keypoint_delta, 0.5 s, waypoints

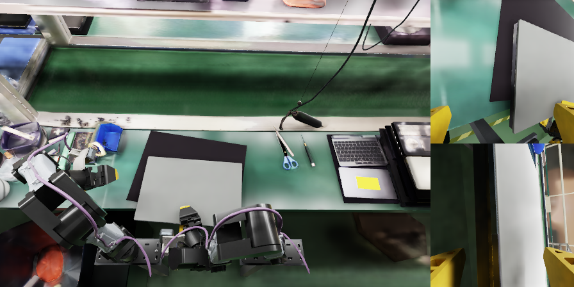R -92 898 238, -42 38 82, 7 -89 44, 73. L -344 801 335, 54 77 34, 82 -57 0, 92. Camera 913, 2 86 51, 100 -2 0

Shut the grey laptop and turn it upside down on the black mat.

R515513504514480522502492496 L500500500504497500496503500
